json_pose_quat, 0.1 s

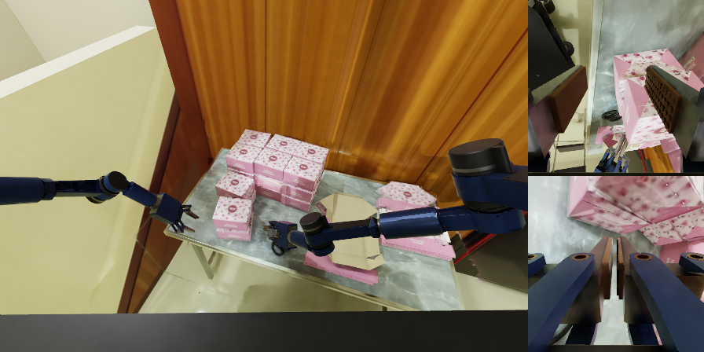R 494 -14 112, 58 46 -68, 77 -4 63, 3. L 499 276 140, 9 -48 -87, 98 -11 16, 49. Base. Camera 19 0 929, 68 0 -73, -1 -100 0
{"right": {"position": [0.494, -0.014, 0.112], "rotation": [0.073, 0.601, 0.691, 0.396], "gripper": 0.003}, "left": {"position": [0.499, 0.276, 0.140], "rotation": [0.218, 0.735, 0.629, -0.127], "gripper": 0.049}, "base": [0.000, 0.000, 0.000]}

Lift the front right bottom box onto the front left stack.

{"right": {"position": [0.499, -0.012, 0.106], "rotation": [0.077, 0.600, 0.688, 0.402], "gripper": 0.004}, "left": {"position": [0.506, 0.272, 0.132], "rotation": [0.227, 0.731, 0.631, -0.126], "gripper": 0.051}}
